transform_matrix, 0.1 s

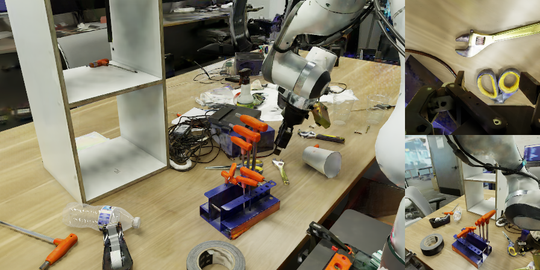R 494 -349 75, 25 16 -95, -50 87 1, 66. Camera -33 558 634, 62 -65 -45, -72 -69 0
matrix: -0.827 -0.501 0.254 0.494 -0.476 0.866 0.155 -0.349 -0.298 0.008 -0.955 0.075; gripper: 0.066

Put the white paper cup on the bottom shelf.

matrix: -0.926 -0.132 0.353 0.447 -0.124 0.991 0.046 -0.394 -0.356 -0.001 -0.934 0.103
